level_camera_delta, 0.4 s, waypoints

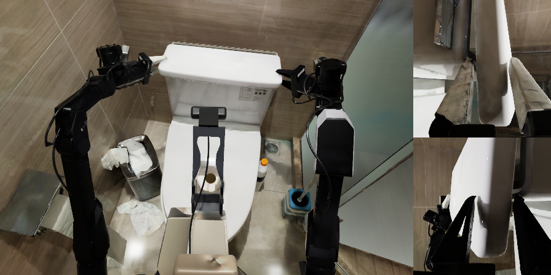R 255 595 643, -68 29 68, 32 94 -8, 36. L -147 590 698, 74 22 64, 28 -96 1, 34. Camera 864, 1 83 55, 100 -1 0

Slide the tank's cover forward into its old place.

R500500500500500500522 L503497497501502499524
